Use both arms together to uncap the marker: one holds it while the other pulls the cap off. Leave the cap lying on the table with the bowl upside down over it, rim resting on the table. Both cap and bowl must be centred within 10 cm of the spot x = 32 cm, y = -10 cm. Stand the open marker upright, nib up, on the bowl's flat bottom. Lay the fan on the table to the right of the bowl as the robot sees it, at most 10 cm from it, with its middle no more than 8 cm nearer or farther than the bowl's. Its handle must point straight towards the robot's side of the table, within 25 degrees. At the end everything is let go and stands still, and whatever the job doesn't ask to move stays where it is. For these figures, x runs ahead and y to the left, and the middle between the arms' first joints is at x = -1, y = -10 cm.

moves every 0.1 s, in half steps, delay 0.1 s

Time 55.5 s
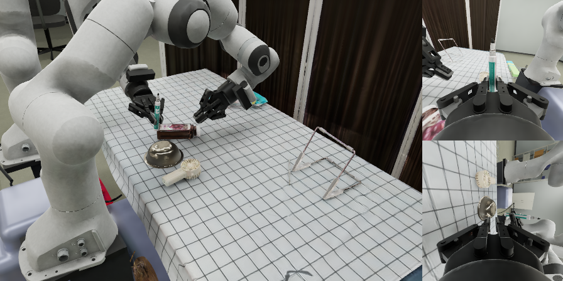C533 R493634496423550460455413477014e479540445 L462630482551531420418490444015e386501509

L512520486500502488490
L510516489499502491490
L506512494499502494490
L507512496500500496490
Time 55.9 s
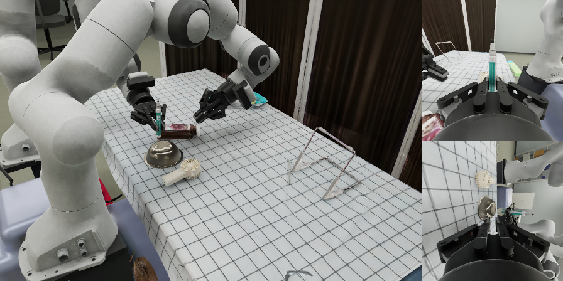C533 R493633496423550460455413477014e479540445 L463633480551528419416495445015e392504511

L505510497500500493490
L504514495500500493490
L505516497499502494490
L504512500
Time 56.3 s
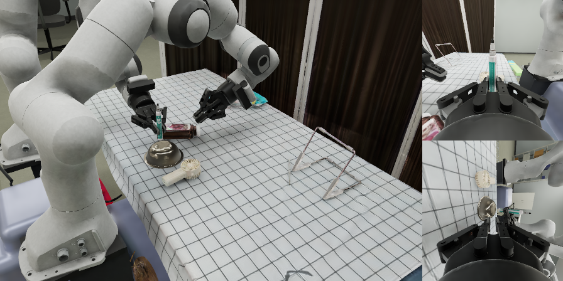C533 R493633496423550460455413477014e479540445 L464636479552526419416499446015e395505513

L503504501
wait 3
L501504502
L501512502
L503518501
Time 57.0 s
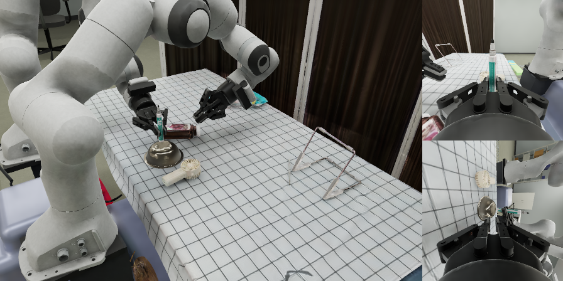C533 R493633496423550460455413477014e479540445 L464637479552526419416500446015e398507514

L504518502
L505516504
L504510502
L503512501
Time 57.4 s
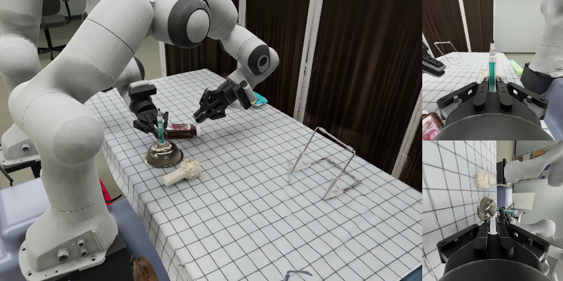C533 R493633496423550460455413477014e479540445 L464640480552526419416499446015e401509516

L503512501
L503512501
L503508501
L503502501500498500528
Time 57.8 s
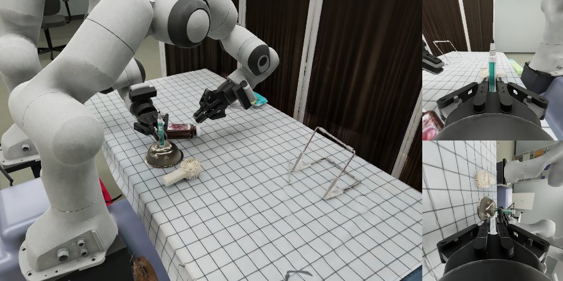C533 R493633496423550460455413477014e479540445 L465642480552526418416499446015e402510516

L503502501500498500528
L500502500500500500528
L500502500502500499519
L500502500500500500510
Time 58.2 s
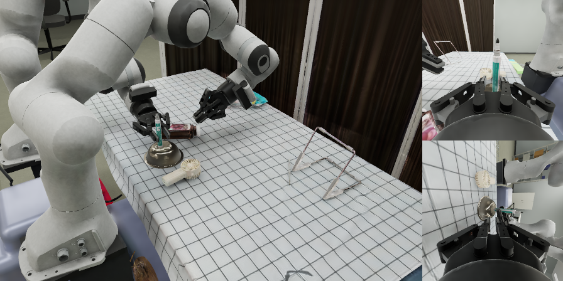C533 R493633496423550460455413477014e479540445 L465642480552526419416500446042e402510517

hold
hold
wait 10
L495498508
L488496514
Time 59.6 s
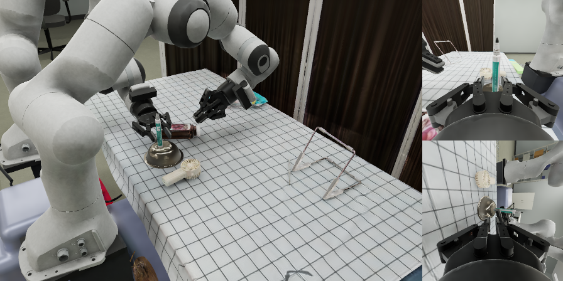C533 R493633496423550460455413477014e479540445 L465642480552526419416499446043e402510517

L470486535
L457476549
L454466556
L458464551
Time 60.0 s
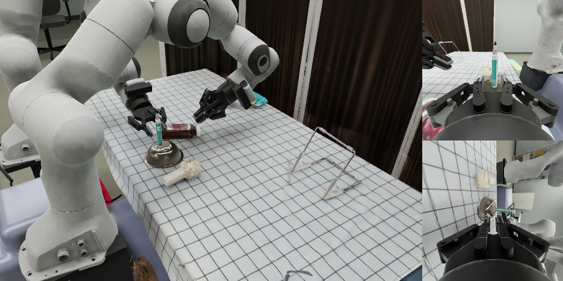C533 R493633496423550460455413477014e479540445 L458638489553526419416500445043e397508519

L463468546
L466470544
L469472538
L475476529
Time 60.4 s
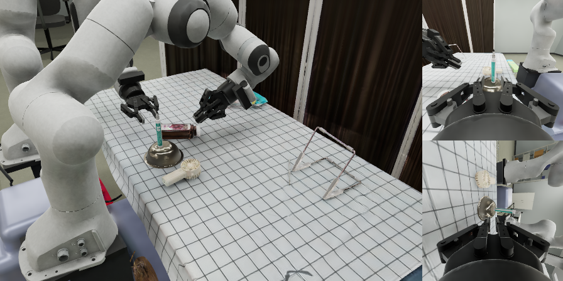C533 R493633496423550460455413477014e479540445 L451632499553525419416500446043e389504519

L479480522
L481486519
L487488513
L490490511
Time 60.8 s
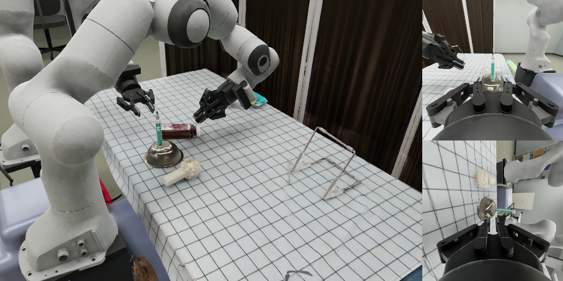C533 R493633496423550460455413477014e479540445 L448630503553525419416500446043e385503519

L489490509
L488490512
L488490512
L490492511
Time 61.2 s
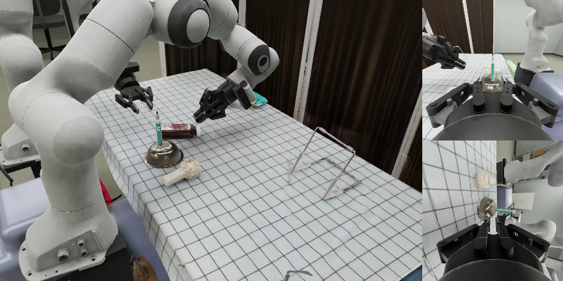C533 R493633496423550460455413477014e479540445 L447628505552525419416500446043e383502519

L491492508
L495494503
L497496499
hold
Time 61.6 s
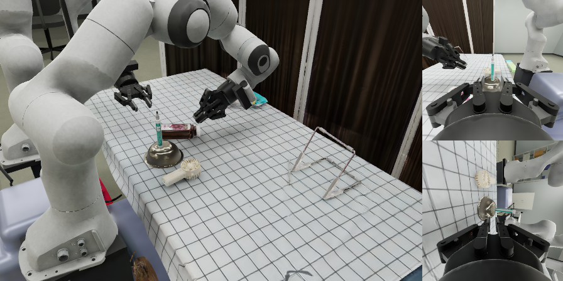C533 R493633496423550460455413477014e479540445 L446627506552525419416500446043e382502519

hold
R500500500500500500540
R500500500500500500540
R500500500500500500540
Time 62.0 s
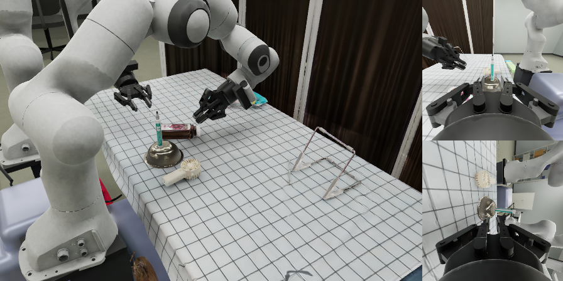C533 R493633496423550460455413477026e479540445 L446627506552525419416500446043e382501519

R500500500500500500534
R500500500500500500524
R500500500500500500516
R500500500500500500507
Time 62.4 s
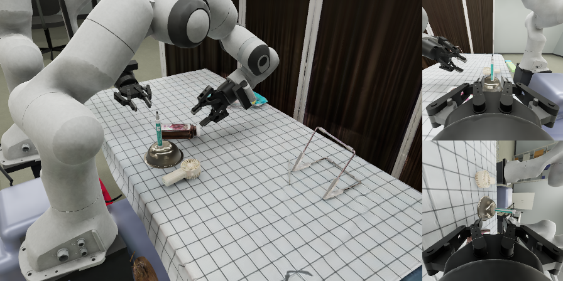C533 R493633496423550460455413477060e479540445 L446627506552526419416499446043e382501519

hold
hold
hold
hold
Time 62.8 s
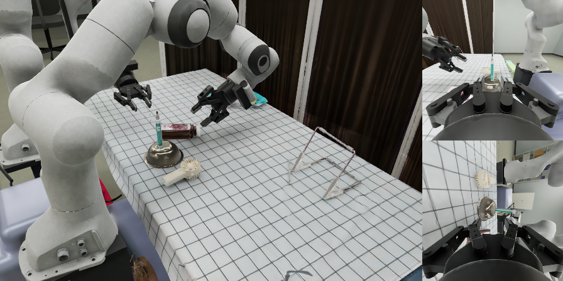C533 R493633496423550460455413477060e479540445 L446627506552526419416499446043e382501519

hold
hold
hold
hold
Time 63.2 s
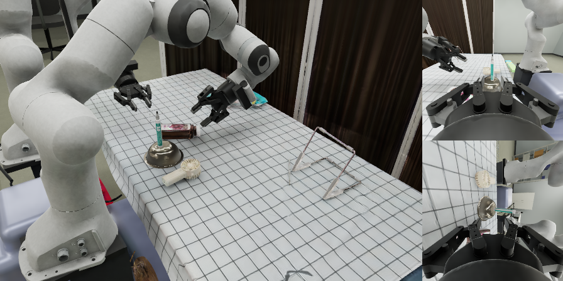C533 R493633496423550460455413477060e479540445 L446627506552526419416499446043e382501519

hold
hold
hold
hold
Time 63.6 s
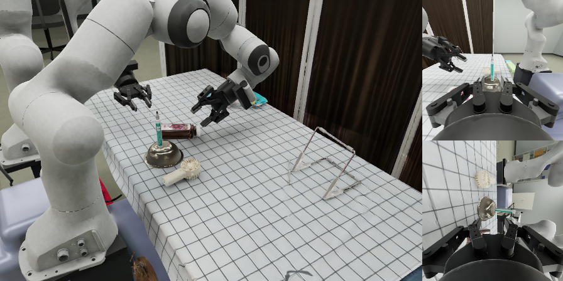C533 R493633496423550460455413477060e479540445 L446627506552526419416499446043e382501519

done
